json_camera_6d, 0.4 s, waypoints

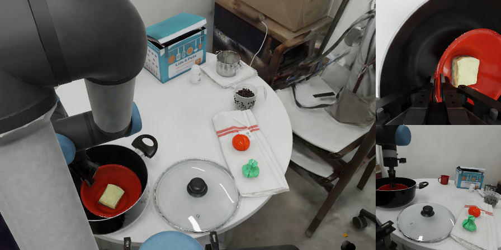R -276 151 925, 17 72 67, 92 12 -36, 6. Camera 851, 0 -69 -72
{"arm": {"position": [-0.276, 0.151, 0.925], "rotation": [0.345, -0.684, 0.643, 0.924, 0.125, -0.362], "gripper": 0.006}}

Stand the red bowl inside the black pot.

{"arm": {"position": [-0.274, 0.153, 0.927], "rotation": [0.345, -0.680, 0.647, 0.923, 0.121, -0.365], "gripper": 0.030}}
